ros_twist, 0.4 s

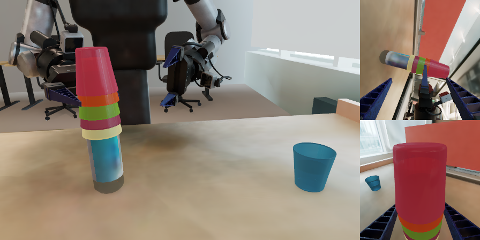R 467 -8 201, 77 61 -15, 62 -78 0, 77. L 325 128 192, 91 -39 -17, 23 12 97, 103. Camera 965 109 311, -95 8 -31, 10 99 -3

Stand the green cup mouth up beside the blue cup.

right_twist: {linear: {x: 0.000, y: 0.000, z: 0.045}, angular: {x: 0.00, y: 0.00, z: 0.00}}
right_gripper: {position: 0.050}
left_twist: {linear: {x: 0.024, y: -0.028, z: 0.011}, angular: {x: -0.49, y: 0.08, z: -0.01}}
left_gripper: {position: 0.103}
